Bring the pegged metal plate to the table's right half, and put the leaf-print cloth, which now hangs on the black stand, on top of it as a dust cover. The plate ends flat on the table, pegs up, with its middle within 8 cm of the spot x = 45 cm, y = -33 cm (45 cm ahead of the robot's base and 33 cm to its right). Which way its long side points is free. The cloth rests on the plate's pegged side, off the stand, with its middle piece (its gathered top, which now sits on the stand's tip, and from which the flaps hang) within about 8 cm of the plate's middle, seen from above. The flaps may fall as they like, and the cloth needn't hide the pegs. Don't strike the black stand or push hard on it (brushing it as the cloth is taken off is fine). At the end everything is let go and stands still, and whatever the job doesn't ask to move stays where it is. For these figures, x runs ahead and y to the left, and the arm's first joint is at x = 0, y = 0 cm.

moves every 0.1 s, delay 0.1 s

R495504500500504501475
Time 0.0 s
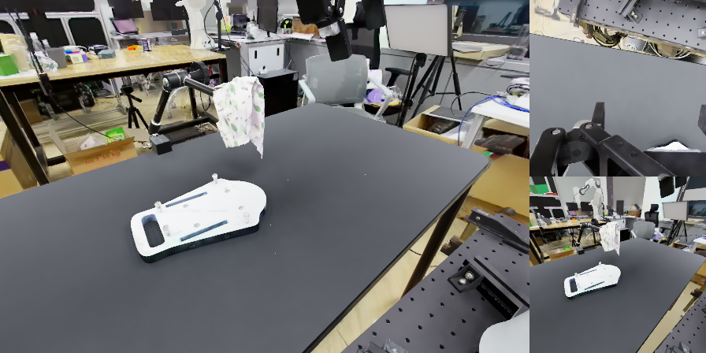C534 R528513334540592500438527426087e585424254

R489508501500508502475
R476517503500515504479
R466523504501522505489
R456530504502528506500
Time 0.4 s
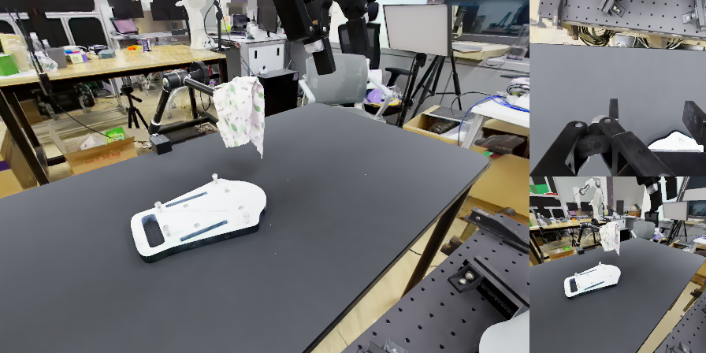C534 R521518335536593494425525439063e581422258

R451534504503532507500
R449535504504533507500
R450535505504533506500
R449535505505533506500
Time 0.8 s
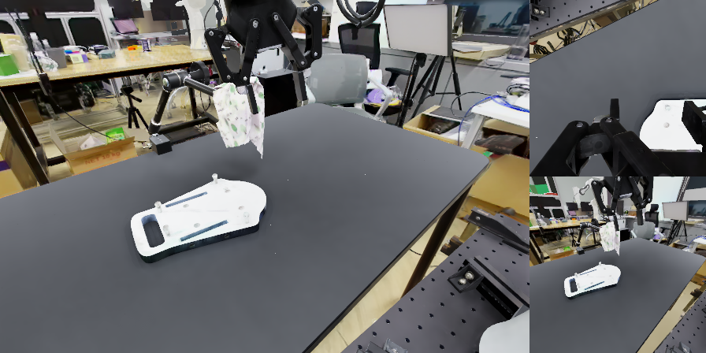C534 R501532336521597485403518482062e570421271

R449536505506533506500
R450536505507532504500
R450535504507532503500
R449535506508532502500
